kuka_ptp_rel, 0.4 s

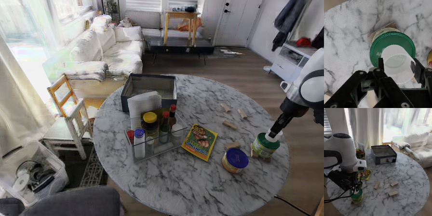R joints -24 -2 -3 -145 2 144 -29, 408 -207 146, 0 0 -100, 0 100 0, 46. Camera 370 452 604, 59 -51 -63, -62 -78 6

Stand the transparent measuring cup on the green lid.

PTP_REL {A1 0.01, A2 0.38, A3 -0.04, A4 -0.16, A5 0.07, A6 0.53, A7 -0.09}
GRIP(6.6)
